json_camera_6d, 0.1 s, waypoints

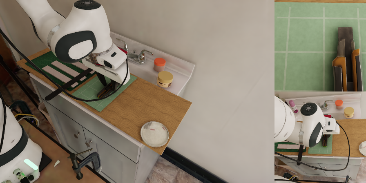R -113 -24 722, 5 58 82, 83 43 -35, 46. Camera 533, 7 -71 -70
{"arm": {"position": [-0.113, -0.024, 0.722], "rotation": [0.551, -0.697, 0.458, 0.833, 0.427, -0.351], "gripper": 0.046}}

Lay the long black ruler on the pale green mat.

{"arm": {"position": [-0.130, -0.060, 0.701], "rotation": [0.550, -0.702, 0.453, 0.834, 0.428, -0.349], "gripper": 0.046}}
